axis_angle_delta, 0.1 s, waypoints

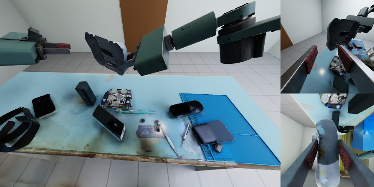R 757 59 227, 19 86 -48, -98 16 -11, 33. L 805 271 253, 41 -88 -23, -90 -43 3, 37. Base. Camera 466 0 403, 65 2 -76, 1 -100 -2

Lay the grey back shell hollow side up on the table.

right position: -1.4 0.4 0.4; rotation: 0.42 0.80 -0.42 12.8; gripper: 0.0
left position: 0.0 0.1 0.0; rotation: -0.11 0.34 -0.93 0.8; gripper: 3.5
base: 0.0 0.0 0.0
